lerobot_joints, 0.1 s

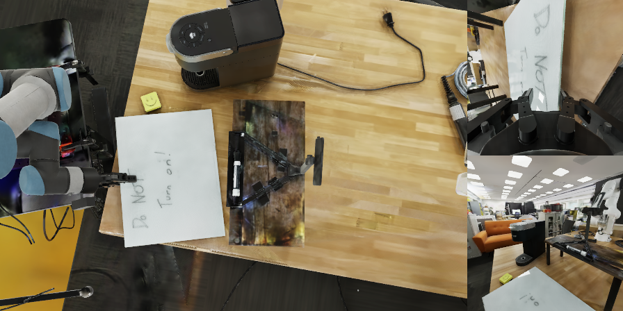R joints -269 -57 160 -190 -44 -5, 316 -227 39, 73 5 -69, -68 -5 -73, 46. Camera 633 -402 1479, 1 16 -99, 100 -4 0
{"j1.pos": -269.4, "j2.pos": -57.1, "j3.pos": 160.4, "j4.pos": -189.7, "j5.pos": -43.6, "j6.pos": -5.3, "grip.pos": 54}

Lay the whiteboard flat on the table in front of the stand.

{"j1.pos": -261.2, "j2.pos": -64.6, "j3.pos": 157.9, "j4.pos": -186.3, "j5.pos": -56.4, "j6.pos": 5.5, "grip.pos": 55}
